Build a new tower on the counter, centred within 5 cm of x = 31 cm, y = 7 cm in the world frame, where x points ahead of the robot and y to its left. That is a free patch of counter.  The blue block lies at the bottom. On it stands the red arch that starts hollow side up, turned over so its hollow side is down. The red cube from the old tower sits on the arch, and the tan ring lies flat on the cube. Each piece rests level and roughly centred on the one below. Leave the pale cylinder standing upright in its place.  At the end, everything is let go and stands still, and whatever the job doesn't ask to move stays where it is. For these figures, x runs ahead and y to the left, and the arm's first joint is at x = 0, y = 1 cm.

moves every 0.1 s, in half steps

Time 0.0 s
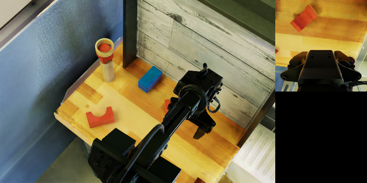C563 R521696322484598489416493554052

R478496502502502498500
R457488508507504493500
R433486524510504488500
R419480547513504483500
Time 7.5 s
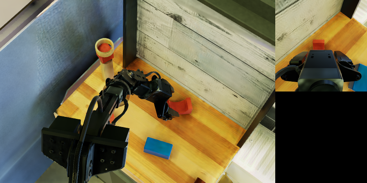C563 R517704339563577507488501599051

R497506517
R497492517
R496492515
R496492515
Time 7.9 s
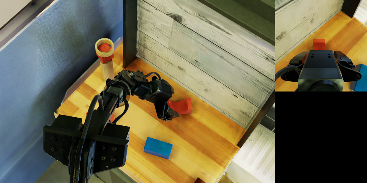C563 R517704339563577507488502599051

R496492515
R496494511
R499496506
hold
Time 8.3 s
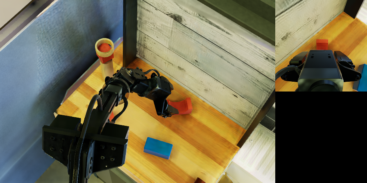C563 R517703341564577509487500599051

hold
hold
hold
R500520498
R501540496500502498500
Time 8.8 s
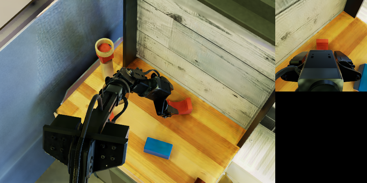C563 R517705341564577508488499599051

R499546496
R500542498
R500524502500498500460
R498508502500500500460
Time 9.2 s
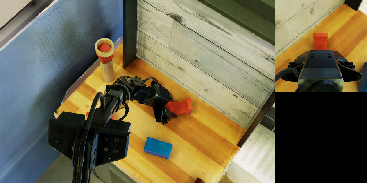C563 R517712340564576507488501599034

R500500502500500500462
R500500502500500500472
R500498502502500500472
R500498502502500500472
R499476494498500502490
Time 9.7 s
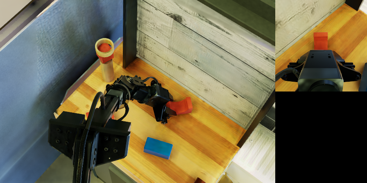C563 R517712341564576507488500599030

R496452489
R502434487513508514490
R510428486527516526490
R511444480540526546490
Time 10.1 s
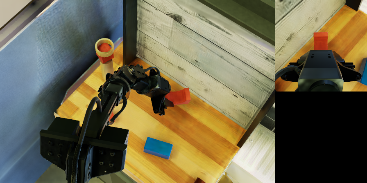C563 R515702342557581514491489599030

R514456473549534562490
R519472468548540569490
R523482468545544569490
R520502464536544577490
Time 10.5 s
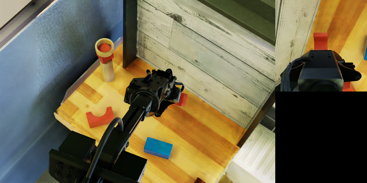C563 R512696341513592537530461587030

R516516463530544582490
R516522461526544589490
R514524461523542596490
R522528466515536585490
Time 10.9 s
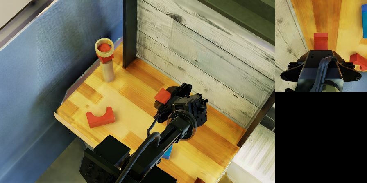C563 R511696338472578556569477568030

R525528471511530575490
R521528478509518549490
R518528485504512526490
R515522493502506510490
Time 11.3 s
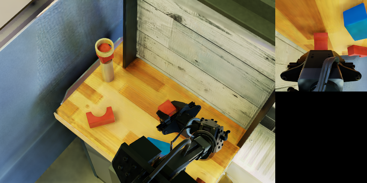C563 R513702335456565562581498559030

R511518496500504502490
R510510496
R508504497
R506502497500502500524
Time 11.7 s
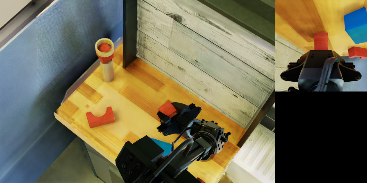C563 R513704335456565562581499559031

R507502495500502500524
R507502495500502502520
R507502495
R506500497
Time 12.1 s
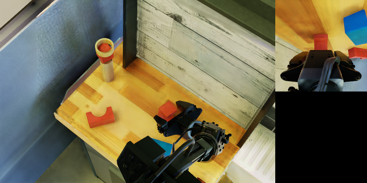C563 R513704335456565562581499558051

R504500499
hold
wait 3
R496494503490498490500
R491492508479496481500
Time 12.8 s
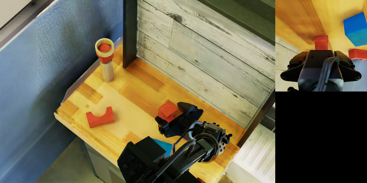C563 R514705334457566561581499558051

R490492510460498468500
R488490514450498458500
R478494516444492457500
R472502515442490457500
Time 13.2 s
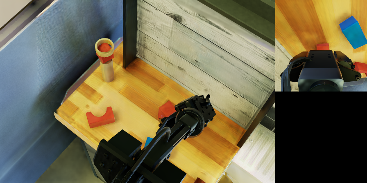C563 R517705333481594527583500556051

R472504513442490457500
R472500513440490458500
R472504515438492458500
R474508513438492458500
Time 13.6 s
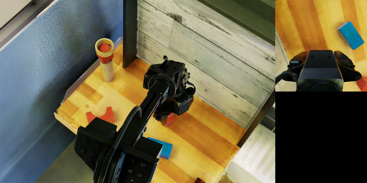C563 R517704333508599490583500556051

R473514511440492458500
R473518511440494458500
R475522508452494468500
R477526508465494476500
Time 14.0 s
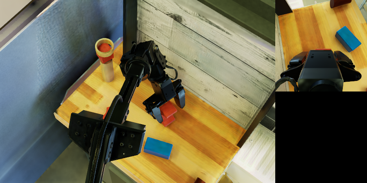C563 R515706334534581452581500558051

R485518505482496487500
R489510504495496495500
R492502501
R494496503
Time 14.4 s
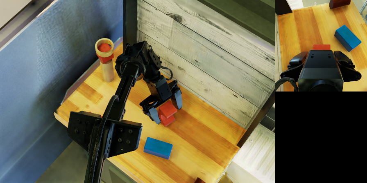C563 R514708334537577448581501559051

R494498501
R494498501
R494500501
hold
hold
